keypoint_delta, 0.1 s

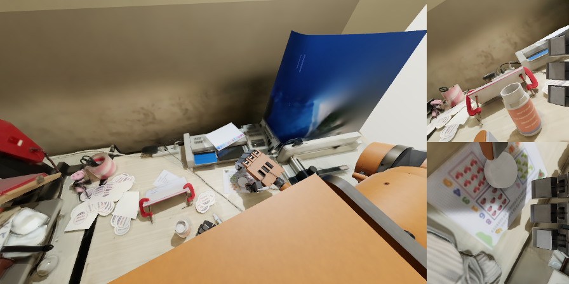R 179 729 364, -1 100 -1, -15 -1 -99, 63, tips -132 -48 136, -165 -120 132, -143 -149 130, -118 -174 117. L -113 668 34, -84 1 54, 51 -28 81, 93, tips -132 48 138, -186 153 123, -160 182 121, -132 205 110. Base. Head -25 48. Camera 783, 0 76 65, 100 0 0

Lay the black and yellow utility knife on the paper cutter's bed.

R526472507498502490515498497t500500500i500500500m500500500r499499500 L500500500498502497502499504t500501500i500500500m500500500r501500500 B500500500
